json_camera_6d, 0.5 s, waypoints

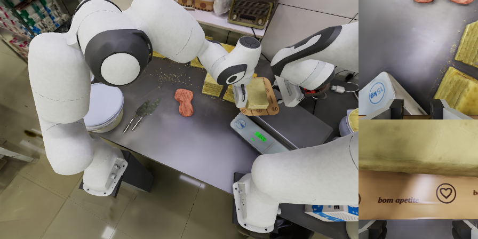R 460 -121 765, -11 46 88, 0 -89 47, 69. L 266 -118 774, 13 47 87, 0 -88 48, 28. Camera 802, -2 -47 -88
{"right": {"position": [0.460, -0.121, 0.765], "rotation": [-0.994, -0.055, -0.095, 0.004, -0.885, 0.465], "gripper": 0.069}, "left": {"position": [0.266, -0.118, 0.774], "rotation": [-0.991, 0.059, 0.117, 0.003, -0.879, 0.477], "gripper": 0.028}}

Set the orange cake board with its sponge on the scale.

{"right": {"position": [0.507, -0.106, 0.760], "rotation": [-0.976, 0.099, -0.194, -0.181, -0.864, 0.470], "gripper": 0.072}, "left": {"position": [0.340, -0.075, 0.750], "rotation": [-0.973, 0.225, 0.052, -0.175, -0.866, 0.469], "gripper": 0.030}}
